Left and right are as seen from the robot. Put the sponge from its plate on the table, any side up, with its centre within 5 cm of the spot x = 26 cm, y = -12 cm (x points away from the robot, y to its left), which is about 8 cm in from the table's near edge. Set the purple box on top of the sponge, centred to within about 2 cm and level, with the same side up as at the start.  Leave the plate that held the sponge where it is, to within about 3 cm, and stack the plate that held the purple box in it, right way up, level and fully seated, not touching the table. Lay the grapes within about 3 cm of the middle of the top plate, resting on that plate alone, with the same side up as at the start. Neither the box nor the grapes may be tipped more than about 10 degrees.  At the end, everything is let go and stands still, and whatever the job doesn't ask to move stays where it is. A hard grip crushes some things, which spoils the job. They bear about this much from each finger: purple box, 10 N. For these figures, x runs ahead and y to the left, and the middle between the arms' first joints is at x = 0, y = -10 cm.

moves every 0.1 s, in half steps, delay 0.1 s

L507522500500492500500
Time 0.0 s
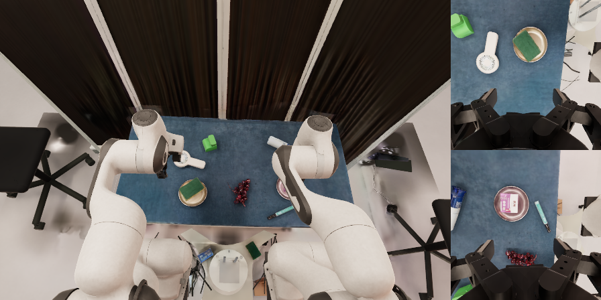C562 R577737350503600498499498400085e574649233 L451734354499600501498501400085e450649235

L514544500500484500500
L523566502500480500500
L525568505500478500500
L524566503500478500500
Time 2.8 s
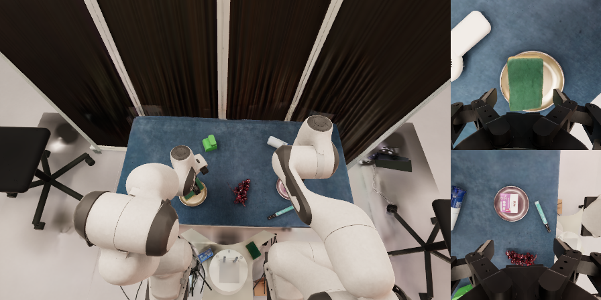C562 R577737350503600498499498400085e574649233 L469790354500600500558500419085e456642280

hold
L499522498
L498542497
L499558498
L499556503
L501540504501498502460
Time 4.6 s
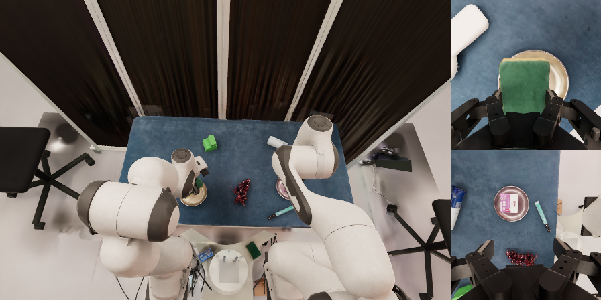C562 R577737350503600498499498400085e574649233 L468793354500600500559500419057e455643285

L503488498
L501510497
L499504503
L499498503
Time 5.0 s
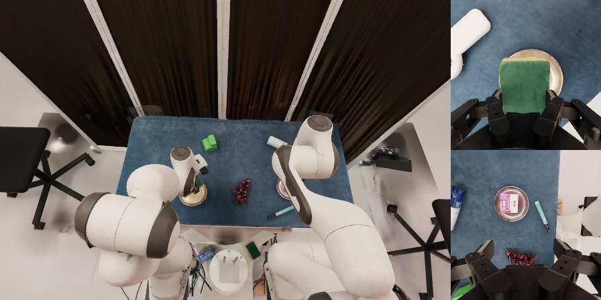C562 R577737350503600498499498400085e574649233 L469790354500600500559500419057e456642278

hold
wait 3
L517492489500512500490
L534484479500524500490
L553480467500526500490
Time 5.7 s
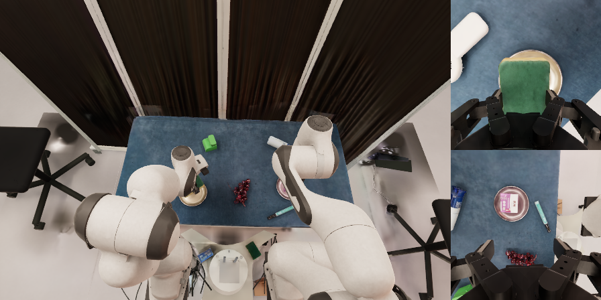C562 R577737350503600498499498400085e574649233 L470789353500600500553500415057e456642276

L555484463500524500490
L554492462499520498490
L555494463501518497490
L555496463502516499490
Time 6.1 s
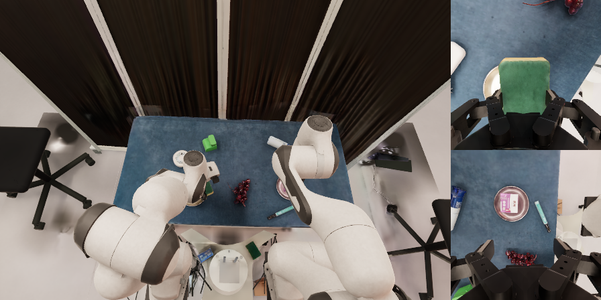C562 R577737350503600498499498400085e574649233 L482786346500600499538500407057e458642268

L555498463500516500490
L555500463500514500490
L556500465500512500490
L558500464502514499490
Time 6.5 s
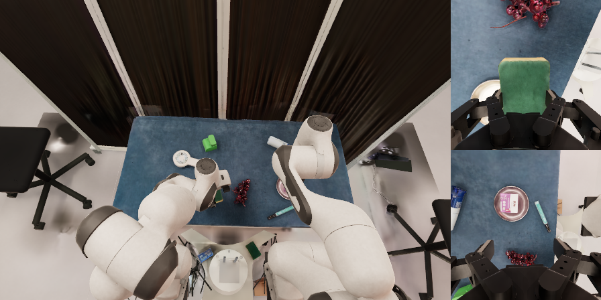C562 R577737350503600498499498400085e574649233 L493786338500600499526500403057e458642265

L558500464500516500490
L556502465499520498490
L554506466500524500490
L544516473499526498490
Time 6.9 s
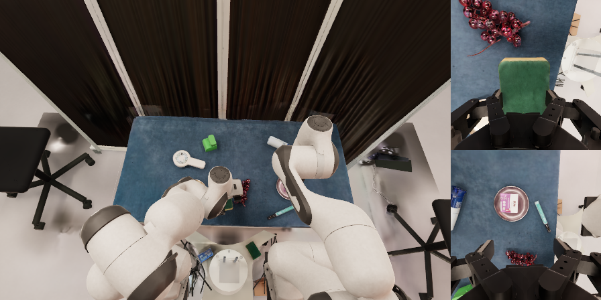C562 R577737350503600498499498400085e574649233 L505786331499600500512500401057e459642264

L533524480502526499490
L518542491500514500490
L511550495
L507542500
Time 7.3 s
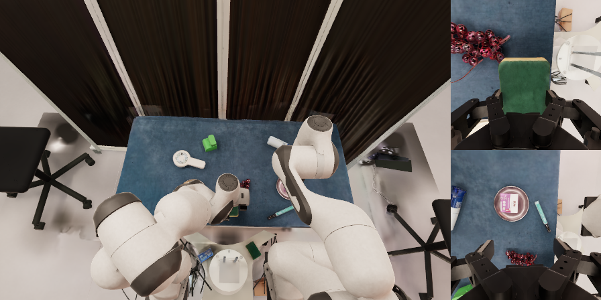C562 R577737350503600498499498400085e574649233 L511793326499600499498499400056e462642271

L505530504
L503524501
L502526499
L501520502
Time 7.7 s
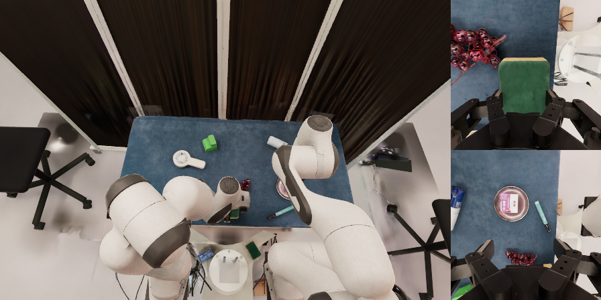C562 R577737350503600498499498400085e574649233 L511799326499600499498499400056e465644282

L501514504
L501512502
L502516499
L503514501
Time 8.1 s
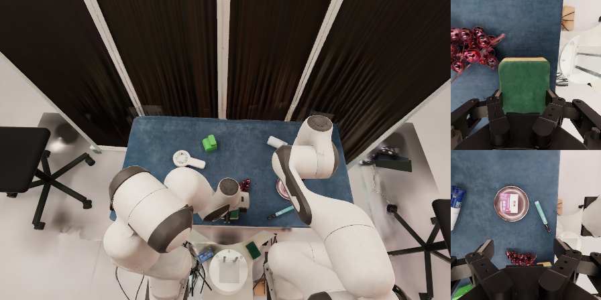C562 R577737350503600498499498400085e574649233 L511802326499600500498499400056e465645289

L503512501
L503510501
L502508499502500499529
L501504502501500497529
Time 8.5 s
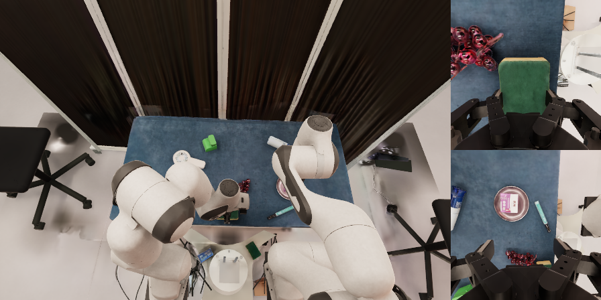C562 R577737350503600498499498400085e574649233 L511805326499600500498500400056e466646293

L500500500500500500529
L499500498500500500522
L502500499500500500512
hold
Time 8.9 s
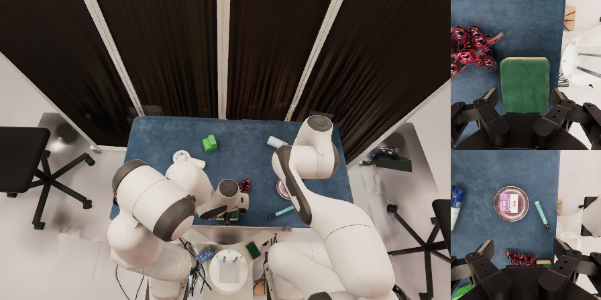C562 R577737350503600498499498400085e574649233 L511805327500600500498500400083e466647294

hold
hold
R506522506 L500478500
R514544510 L497454499
R520564515501502502500 L473442503
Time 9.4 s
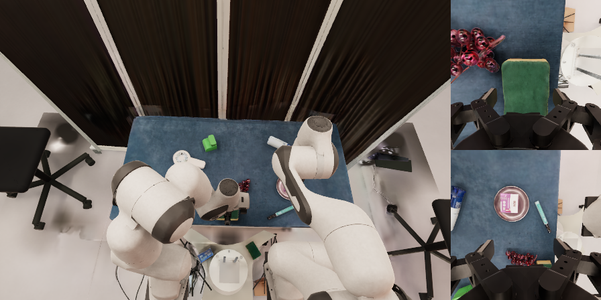C562 R577739350503600498499498400085e574649234 L512803327500600500498500400085e465646290

R521566517 L455448504
R521562517501502502500 L440470511
R521562517 L435486515
R522564519500502500500 L433492516
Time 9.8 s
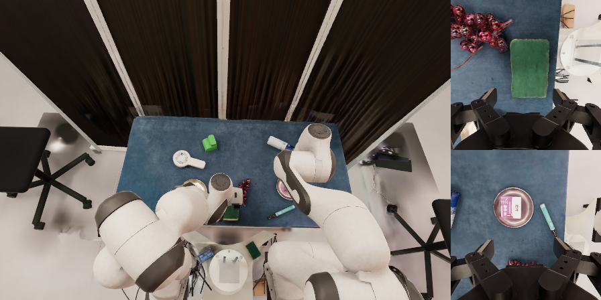C562 R581753353501600498497498400085e574645243 L502794329500600500498500400085e462642270

R521564517 L435490515
R520564515502502499500 L435486515
R521564517 L432488514
R521564517501502502500 L432488514
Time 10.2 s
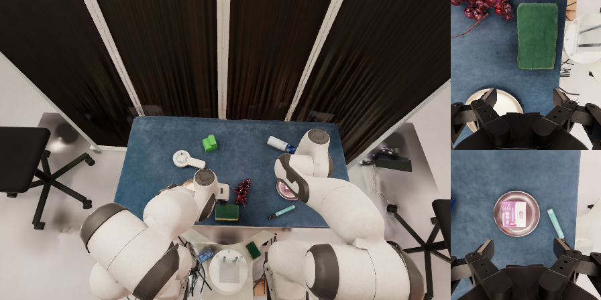C562 R585766356501600499495499400085e575642256 L489792332500600500498500400085e460642264

R521564517 L435488515
R521564517 L435486515
R519562518501502502500 L436488512e572522446
R516558516 L434488513
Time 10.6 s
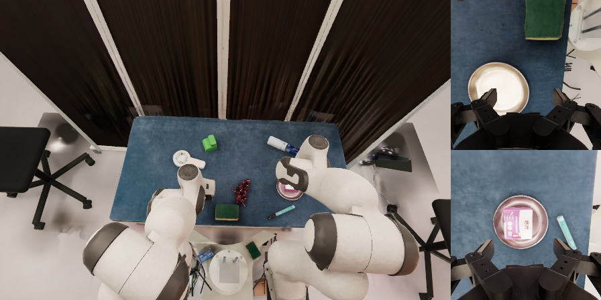C562 R589779359501600499494499400085e577642270 L475789336500600500498500400085e465644257

R514552514 L435490515
R508538509 L435490515
R504528507502502499500 L435488515
R503518505 L435486515
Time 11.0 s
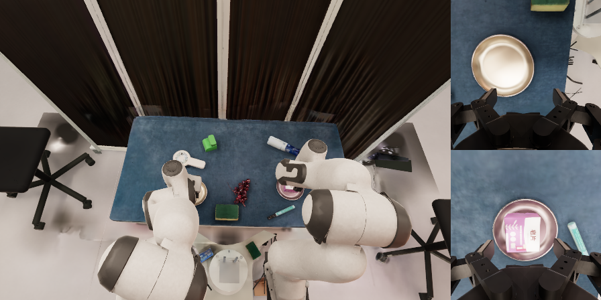C562 R592789361500600499493499400085e578643283 L461787339500600500498500400085e473646253

R502516503 L435488515
R501510502 L433488516
R501504502 L435488517
L436490516
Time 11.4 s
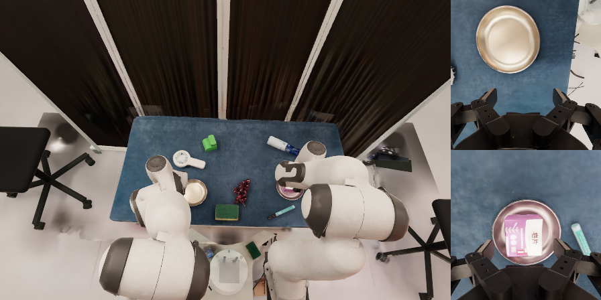C562 R592791361500600500492500400085e578643286 L448784342500600500498500400085e473646257

L435490515
L435490515
L433488516
L436490516
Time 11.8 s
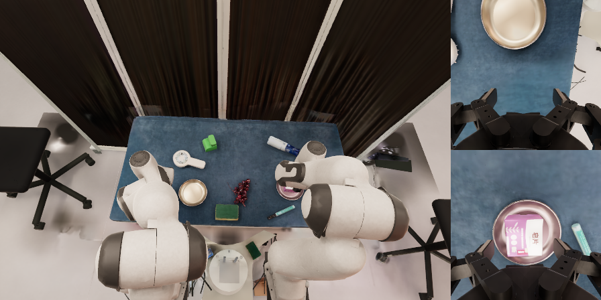C562 R592791361501600500492500400085e578643286 L434782345500600500498500400085e471644263

L433490516
L433490516
L433490516
L438490515
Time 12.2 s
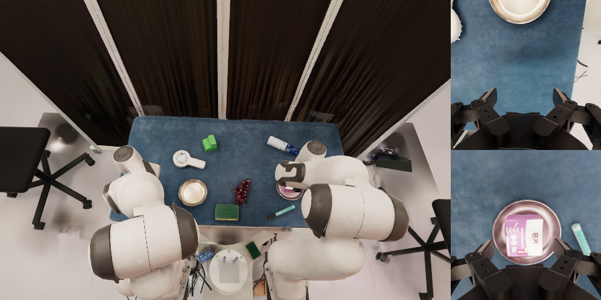C562 R592791361501600500492500400085e578643286 L420779348500600500498500400085e466643270

L446490512
L462494508
L468496507
L473496506
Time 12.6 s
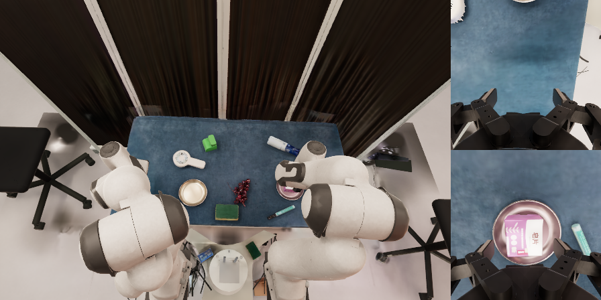C562 R592791361501600500492500400085e578643286 L410778351500600500498500400085e461642274

L470496506
L479498505
L485498503
L485498503
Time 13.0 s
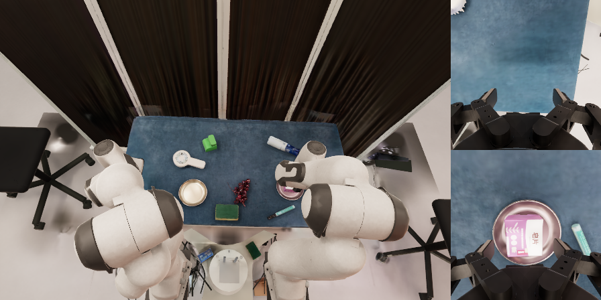C562 R592791361501600500492500400085e578643286 L406777352500600500498500400085e458642276

L484498501
L487500502
L489498502
L487498502
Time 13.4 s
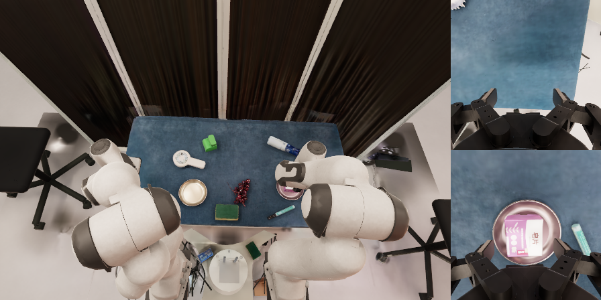C562 R592791361501600500492500400085e578643286 L403776353500600500498500400085e457642277

L491498501
L496502501
hold
hold
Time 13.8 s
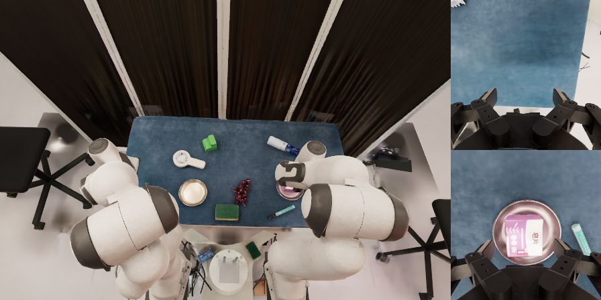C562 R592791361501600500492500400085e579644287 L402776353500600500498500400085e456642277

hold
R499520498
R498540497
R497554499
R498552501
R499538503501500502473
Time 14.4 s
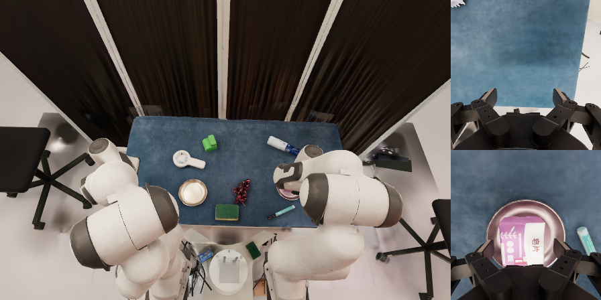C562 R592800361501600499492500400085e579646294 L402776353500600500498500400085e456642278

R499530503501500502473
R499514503501500502477
R498502501500500500486
R500496500500500500495
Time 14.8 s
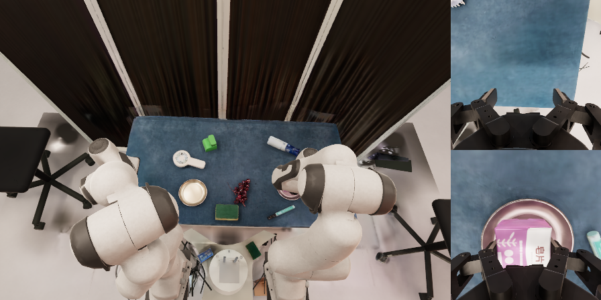C562 R592805361500600500493500400061e580648301 L402776353500600500498500400085e456642278

hold
R500474500
R500450500
R499424498
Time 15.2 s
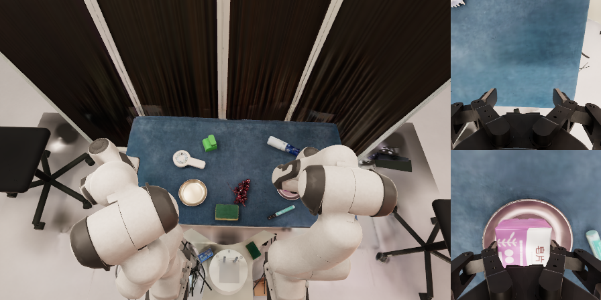C562 R592802362500600500493500400058e579647298 L402776353500600500498500400085e456642278

R498420494
R498454494
R499488496
R501510497
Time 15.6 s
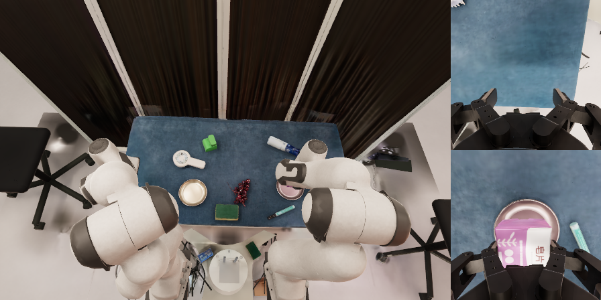C562 R592789361500600500493500400058e578643283 L402776353500600500498500400085e456642278

R500506500
hold
hold
hold
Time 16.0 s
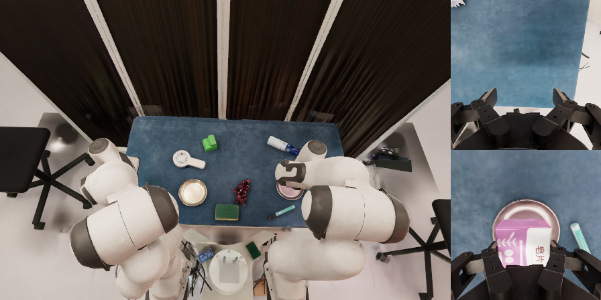C562 R592790361500600500493500400058e578643284 L402776353500600500498500400085e456642278

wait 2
R480490492
R463482484
R442480474
R439486471
R438496472
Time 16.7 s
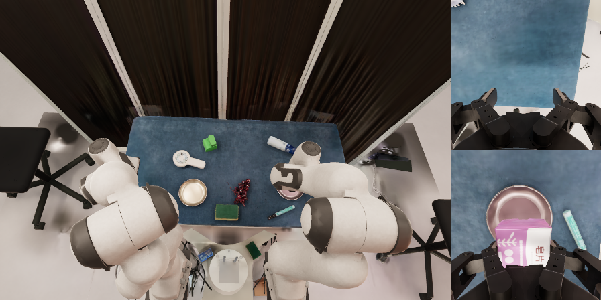C562 R583787357500600500493500400058e576642278 L402776353500600500498500400085e456642278

R437496475
R437498475
R438498472
R437500470
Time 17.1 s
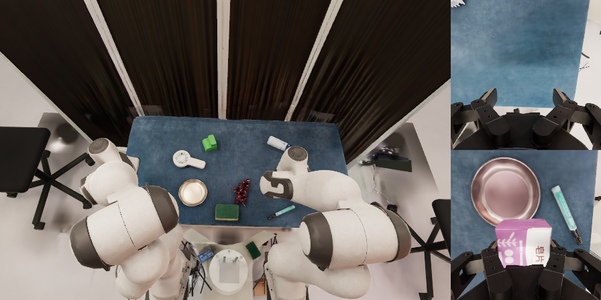C562 R570787352500600500493500400058e574641272 L402776353500600500498500400085e456642278

R438500472
R436502473
R437502475
R436500473
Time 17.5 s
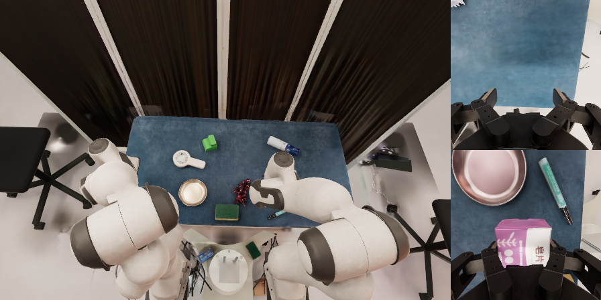C562 R557787346500600500493500400058e573641267 L402776353500600500498500400085e456642278

R438500472
R438500472
R436502473
R436500473
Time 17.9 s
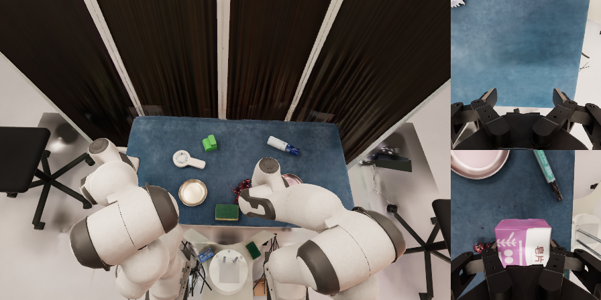C562 R544787340500600500493500400058e571642265 L402776353500600500498500400085e456642278

R436500473
R436500473
R437502475
R436504473
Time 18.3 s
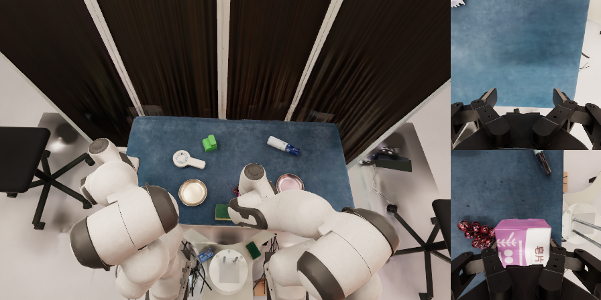C562 R531787334500600500493500400058e569642264 L402776353500600500498500400085e456642278

R434504474
R437510475
R445514479
R464516486
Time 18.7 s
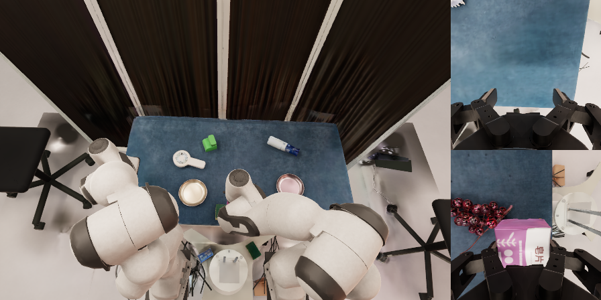C562 R519788329500600500493500400058e567642265 L402776353500600500498500400085e456642278

R477520494
R482524495
R484528494
R487520499
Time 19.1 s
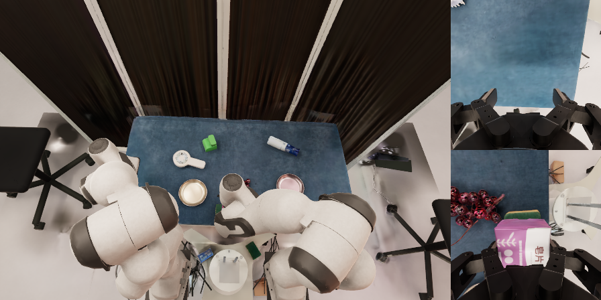C562 R514792326500600500493500400058e564642271 L402776353500600500498500400085e456642278

R494514502
R496514501
R494516499
R496514501
